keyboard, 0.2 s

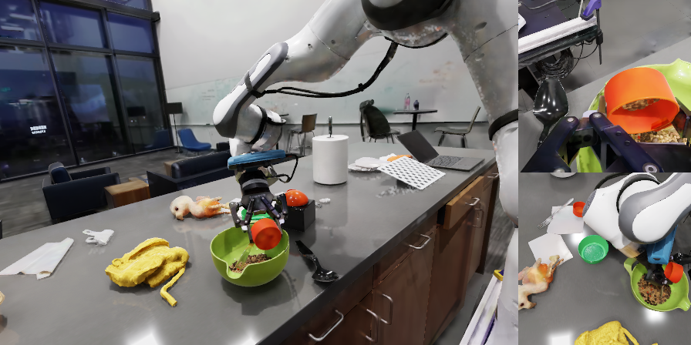R -7 288 525, 16 62 -77, -98 4 -17, 64. Camera 397, -2 25 97, 100 8 0

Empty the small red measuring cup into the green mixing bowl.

> r2 k7 l1 x40
